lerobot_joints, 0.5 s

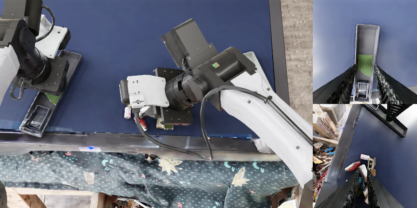R joints 34 138 130 -51 -25 -61, 438 79 133, 13 61 -78, 96 13 26, 20. L joints -4 127 120 -66 3 11, 499 271 136, 28 -7 -96, -26 -97 0, 45. Camera -15 21 940, 50 5 -87, 1 -100 -5
{"right_j1.pos": 34.4, "right_j2.pos": 138.2, "right_j3.pos": 129.7, "right_j4.pos": -51.4, "right_j5.pos": -25.1, "right_j6.pos": -61.4, "right_grip.pos": 21, "left_j1.pos": -3.9, "left_j2.pos": 127.4, "left_j3.pos": 120.3, "left_j4.pos": -66.3, "left_j5.pos": 3.1, "left_j6.pos": 10.5, "left_grip.pos": 47}

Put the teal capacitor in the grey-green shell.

{"right_j1.pos": 34.4, "right_j2.pos": 138.3, "right_j3.pos": 129.8, "right_j4.pos": -51.6, "right_j5.pos": -24.7, "right_j6.pos": -61.6, "right_grip.pos": 8, "left_j1.pos": -3.8, "left_j2.pos": 128.5, "left_j3.pos": 122.0, "left_j4.pos": -67.6, "left_j5.pos": 3.1, "left_j6.pos": 10.6, "left_grip.pos": 47}
